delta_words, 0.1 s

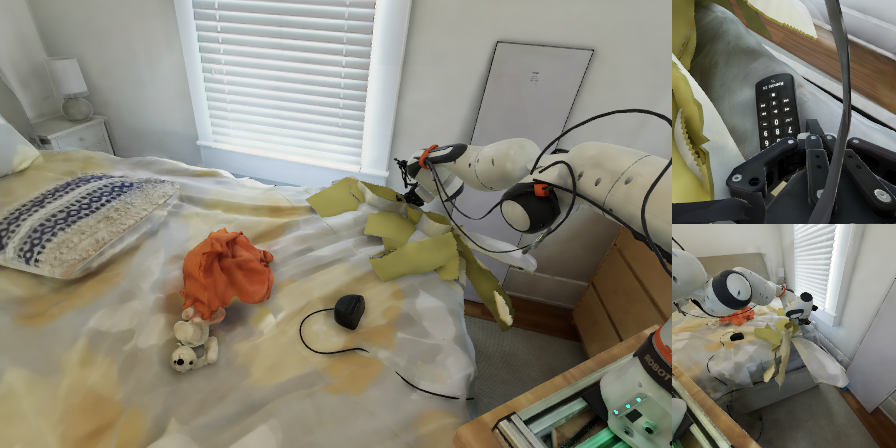R 259 693 1140, -46 81 36, 87 34 35, 0. Camera 712, 2 56 83, 100 -4 0

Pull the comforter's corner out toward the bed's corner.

R left 3 down 4 near 8 tipnear 1 tipright 1
